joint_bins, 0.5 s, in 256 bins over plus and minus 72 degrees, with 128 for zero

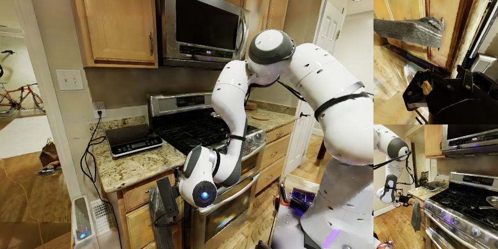R joints -26 47 47 -136 -126 102 -130, 546 79 -38, 70 -48 -53, 53 -14 83, 73. Camera 151 541 450, 56 -76 -32, -80 -60 1

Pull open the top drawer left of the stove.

131 136 128 138 129 132 121 218
